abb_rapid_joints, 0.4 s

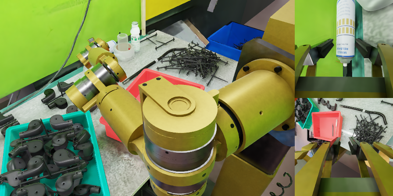R joints 18 58 38 -89 109 114 65, 314 -185 327, 4 39 -92, 36 -87 -35, 24. L joints 6 91 67 -16 -1 -16 -78, 800 7 27, 71 -43 -56, -62 1 -79, 64. Camera -78 635 670, 48 -56 -67, -76 -65 1
T_ROB_R: MoveAbsJ [17.6,58.3,37.5,-88.6,109.2,114.1,64.9], vmax, fine, tool0;
T_ROB_R: g_MoveTo 24.5;
T_ROB_L: MoveAbsJ [6.2,90.7,67.3,-15.8,-1.2,-15.7,-77.7], vmax, fine, tool0;
T_ROB_L: g_MoveTo 64.1;

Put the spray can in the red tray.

T_ROB_R: g_MoveTo 25.1;
T_ROB_L: MoveAbsJ [7.3,92.0,75.1,-11.1,-10.6,-19.2,-75.9], vmax, fine, tool0;
T_ROB_L: g_MoveTo 64.7;
